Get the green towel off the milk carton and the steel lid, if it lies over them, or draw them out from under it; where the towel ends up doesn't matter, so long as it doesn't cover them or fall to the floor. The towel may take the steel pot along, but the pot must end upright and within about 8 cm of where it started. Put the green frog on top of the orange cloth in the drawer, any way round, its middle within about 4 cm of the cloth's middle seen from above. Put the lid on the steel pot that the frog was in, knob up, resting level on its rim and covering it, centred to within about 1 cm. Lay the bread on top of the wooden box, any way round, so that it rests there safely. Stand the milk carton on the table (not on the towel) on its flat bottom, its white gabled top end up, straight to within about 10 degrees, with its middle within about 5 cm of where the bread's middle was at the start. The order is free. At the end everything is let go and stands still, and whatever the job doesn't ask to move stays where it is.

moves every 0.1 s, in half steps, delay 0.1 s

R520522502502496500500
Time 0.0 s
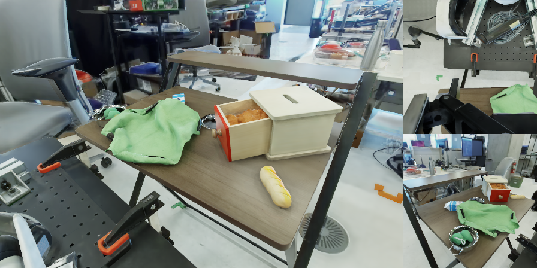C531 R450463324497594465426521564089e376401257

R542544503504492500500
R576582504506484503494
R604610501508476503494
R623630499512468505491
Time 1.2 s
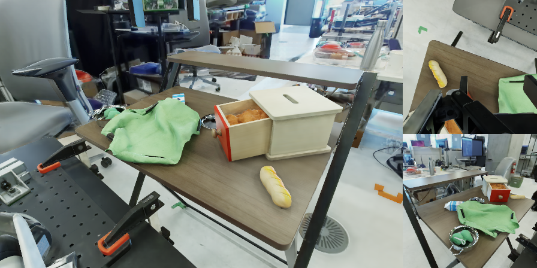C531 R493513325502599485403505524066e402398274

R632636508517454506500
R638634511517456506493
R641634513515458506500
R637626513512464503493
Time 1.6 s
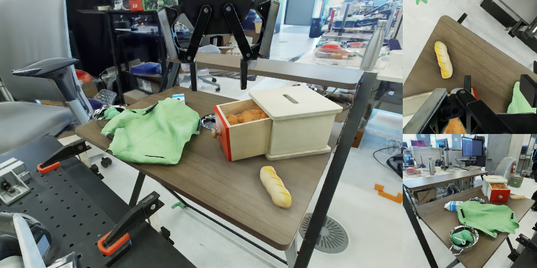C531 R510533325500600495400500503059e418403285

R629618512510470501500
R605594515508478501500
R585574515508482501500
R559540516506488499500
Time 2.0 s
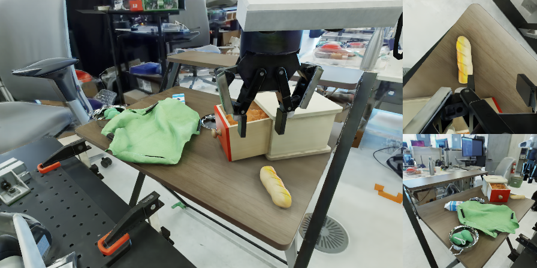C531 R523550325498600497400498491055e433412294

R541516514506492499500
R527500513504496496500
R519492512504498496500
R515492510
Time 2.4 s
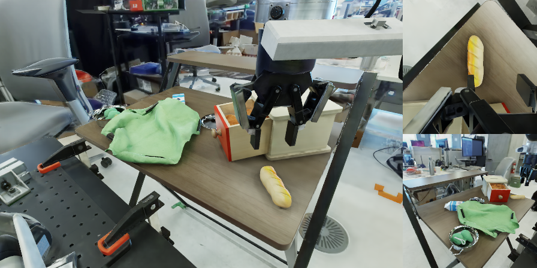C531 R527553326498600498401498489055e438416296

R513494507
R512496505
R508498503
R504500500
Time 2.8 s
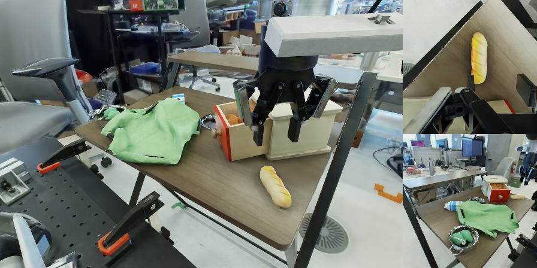C531 R528552327499600499401499488055e438416296

hold
hold
hold
R508528503
R514552503
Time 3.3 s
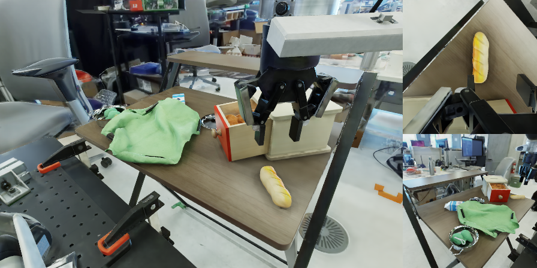C531 R529552327500600500401500488055e439417297

R518586504500502502500
R520612502
R518610502
R516600502
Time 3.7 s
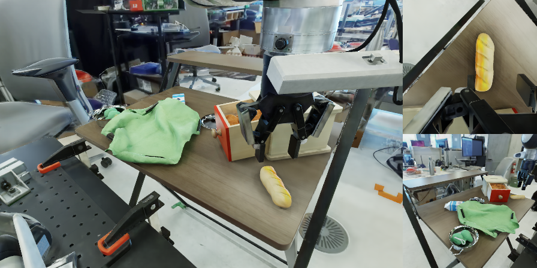C531 R530565327499600500401499489055e445422299

R514574503
R512552505
R510532505
R508520505
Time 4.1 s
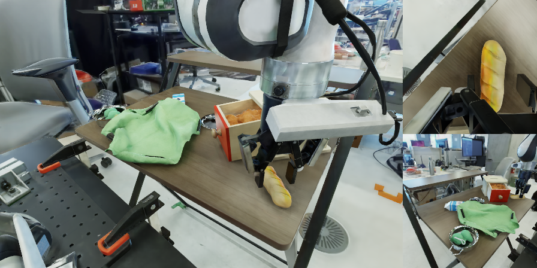C531 R531576327498600500401498489055e450429301

R504510502500500498460
R502506500500500498460
R500502500500500500460
R498500500500500500460
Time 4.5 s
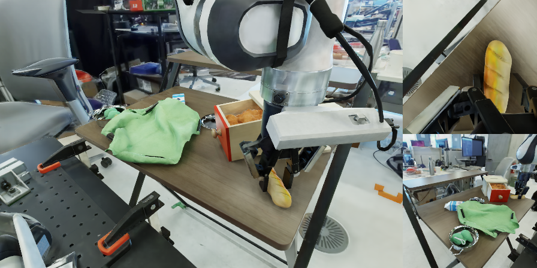C531 R531577327499600500401499489032e451431302

R498500500500500500468
R498500500500500500472
R498500500500500500472
R494470497500500500472
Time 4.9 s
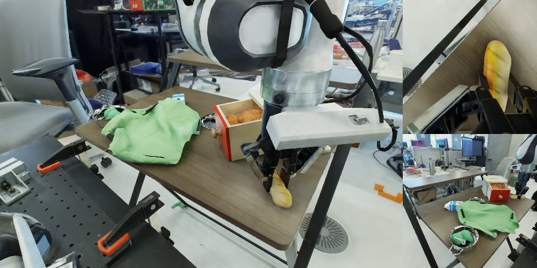C531 R531577327499600500401499489028e451430301

R490440497
R490386497
R487338495
R484306500
R481294506
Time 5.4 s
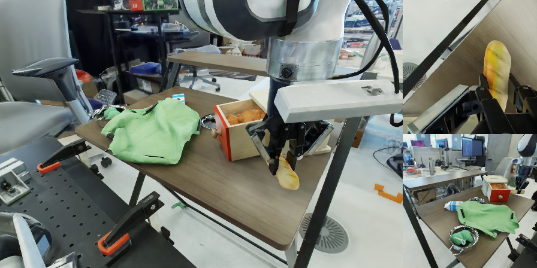C531 R534562330500600502401501488028e446424299

R495322544496500504490
R512358580494500503490
R539424619492500503490
R563480644492500503490
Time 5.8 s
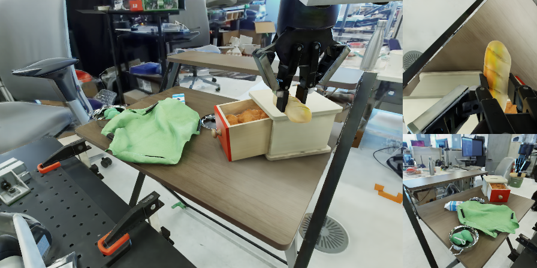C531 R536537340500600504401501486028e440418298

R576526649490500503490
R585554646490500503490
R578564617488502501490
R566562594490502501490
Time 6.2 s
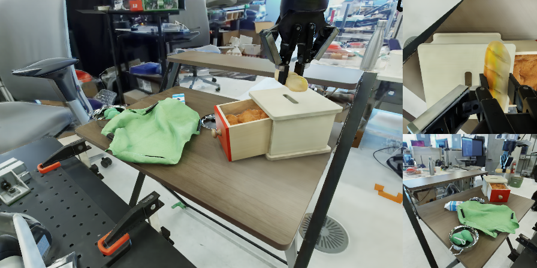C531 R545540363499600504401500483028e446428306

R548552556490504501490
R533542530490504499490
R519530508490504499490
R508520499490504499490
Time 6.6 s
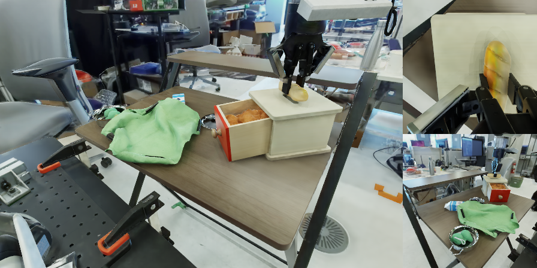C531 R550549371499600504401499483028e452440311

R503506494490504499490
R501500494492504499490
R501500494492504499490
R501500494492504499490
R501500494492504499490
R501500494492504499490
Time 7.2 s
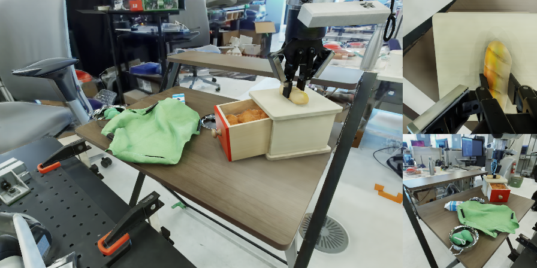C531 R551550371499600503401500483028e453442312

R499500494492504499490
R498500496494504501490
hold
hold
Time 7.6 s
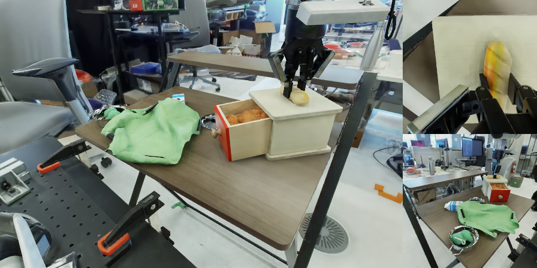C531 R550550370499600500401499485028e453442312

hold
hold
hold
hold
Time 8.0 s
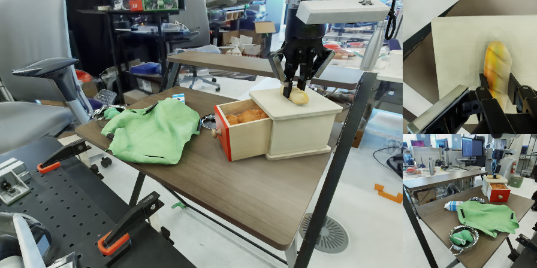C531 R550550370499600500401499485028e453442312

hold
hold
hold
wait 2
R498502500500500500524
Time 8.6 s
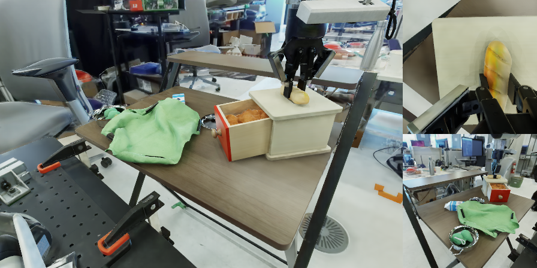C531 R551550370499600500401499485028e453442312

R498504500500500500524
R498502500500500500524
R498498502500498500517
R492462499502498498507
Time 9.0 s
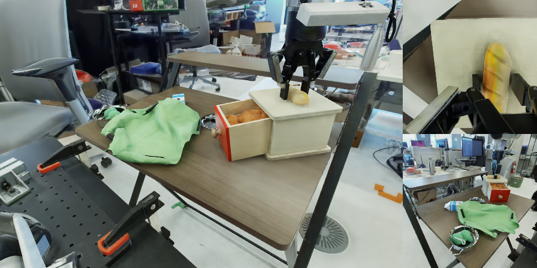C531 R550551369498600499401498485052e453442312

R484428496
R449398505502496498500
R412376513500494500500
R364402530500488502500
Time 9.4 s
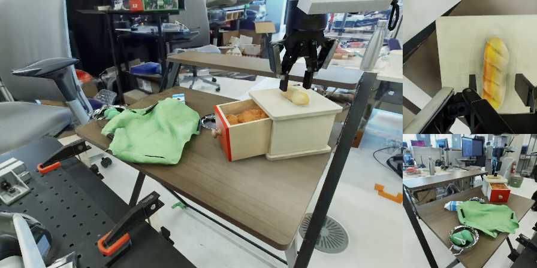C531 R549542371500600500401500484052e450438312

R331438542498484502500
R306480543498480502500
R298506541500478500500
R299520535502474498500
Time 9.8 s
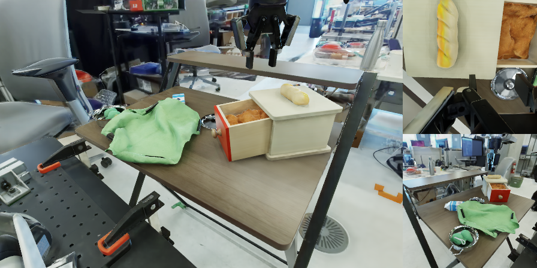C531 R526537381498600499403498476052e440426312

R302520527502474496500
R304516525502472496500
R304512525502472496500
R306510527504472496500
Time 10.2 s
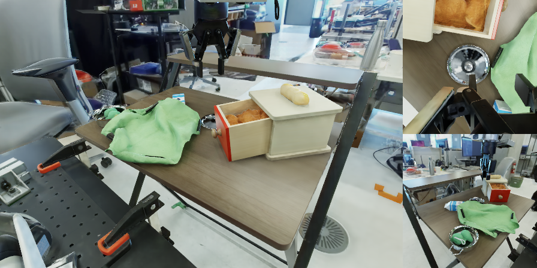C531 R498543389497600498407497463052e430419312

R310512528504472496500
R312512528505472494500
R316514528505472494500
R318514531505474494500
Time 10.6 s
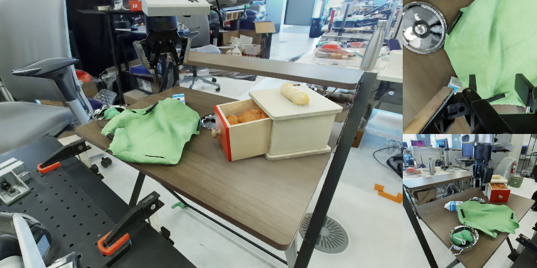C531 R469547397497600498414496450052e422415313

R319514533504476496500
R334510530504480496500
R348508528504482496500
R383504520504488496500
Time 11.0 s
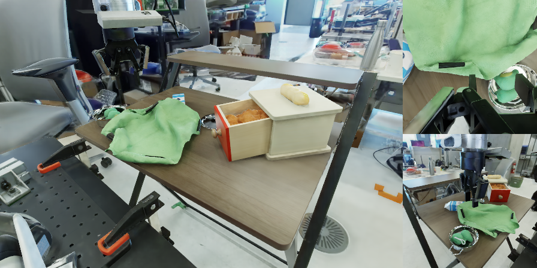C531 R443552404497600497420496441052e415414316

R410500512504490496500
R449496503506494497500
R478494498506496497500
R494492495506498497500
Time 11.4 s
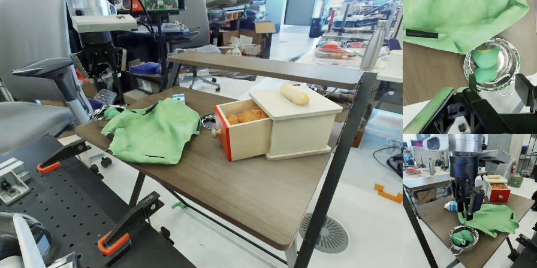C531 R431553406498600497422497438052e412414317

R499490494504498496500
R499490494
R499490494
R497490494
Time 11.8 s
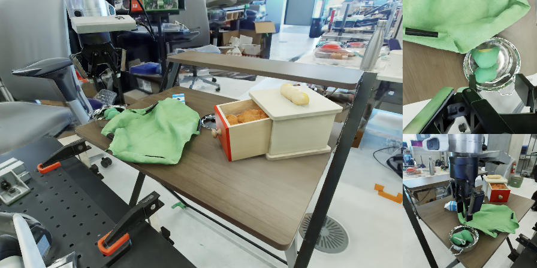C531 R432553406499600498422498437052e412414317

R497490494
R497490494
R496492496
R498496498
